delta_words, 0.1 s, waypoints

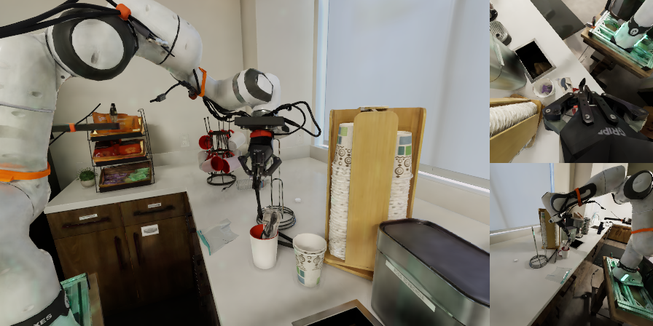R 22 244 641, -16 85 -51, -95 0 31, 10. Camera 511, -1 26 96, 100 5 0

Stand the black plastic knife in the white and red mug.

R left 5 down 27 near 9 tipaway 0 close 10
